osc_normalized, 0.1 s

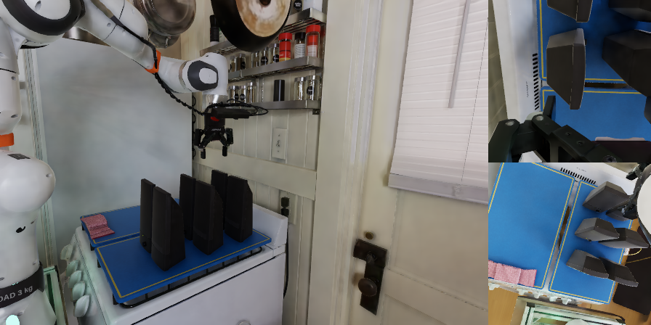R 565 109 303, 1 4 -100, -100 -1 -1, 87. Camera 72 -646 444, 63 75 -17, 77 -64 3

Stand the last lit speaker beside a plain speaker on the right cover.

[0.000, 0.003, -0.001, -0.002, 0.005, -0.001, -1.00]
